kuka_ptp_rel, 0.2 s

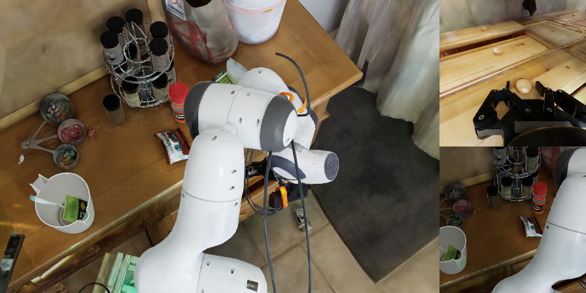R joints 5 48 -19 -127 88 124 -127, 439 0 -190, 13 67 -73, -61 63 47, 71. Camera -206 -91 1384, 40 10 -91, 25 -97 0

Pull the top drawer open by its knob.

PTP_REL {A1 -0.04, A2 0.37, A3 0.09, A4 0.39, A5 0.13, A6 0.07, A7 -0.05}
GRIP(31.6)
